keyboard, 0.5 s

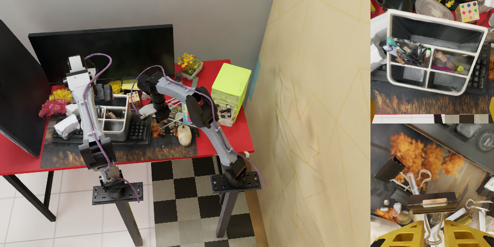R -109 1196 877, 3 100 -2, -46 3 89, 12. L -352 961 803, -3 89 46, 99 -2 11, 93. Camera 1265, 0 82 58, 100 0 0

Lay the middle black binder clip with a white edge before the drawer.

R> d61 r11 s28 i2 e9 j1 x12
